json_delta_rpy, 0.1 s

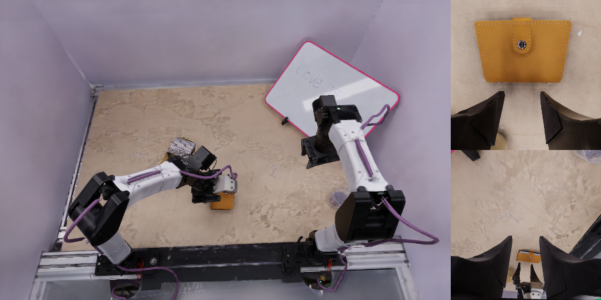R 275 -301 163, 4 -17 -99, -99 -16 -1, 42. L 222 42 25, -3 -41 -91, -100 7 0, 57. Camera -86 -27 938, 47 0 -88, -4 -100 -2

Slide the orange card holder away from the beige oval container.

{"right": {"position": {"x": -0.8, "y": -0.8, "z": -0.5}, "rotation": {"roll": 0.2, "pitch": 0.4, "yaw": -0.5}}, "left": {"grip": 0.63}}
